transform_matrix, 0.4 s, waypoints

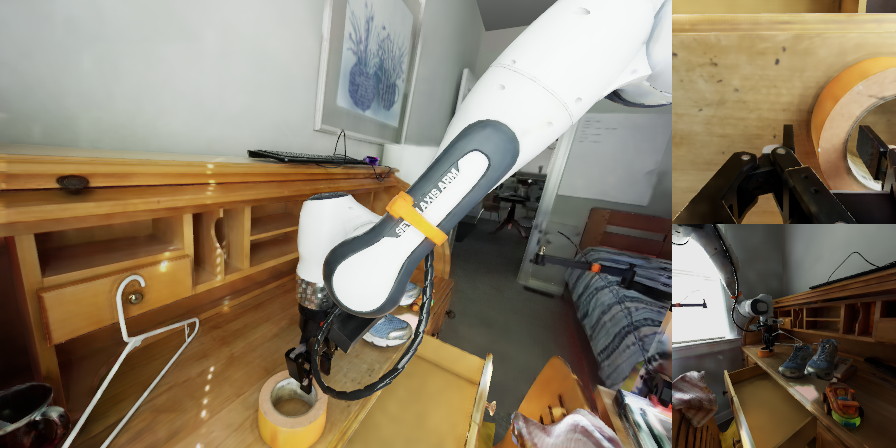R 593 124 187, -2 -2 -100, 7 100 -2, 51. Camera 371 475 592, 50 -83 -25, -84 -54 10
matrix: -0.997 0.069 -0.017 0.593 0.069 0.997 -0.020 0.124 0.016 -0.022 -1.000 0.187; gripper: 0.051

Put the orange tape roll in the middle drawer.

matrix: -0.999 0.039 -0.002 0.598 0.040 0.999 -0.001 0.127 0.002 -0.001 -1.000 0.169
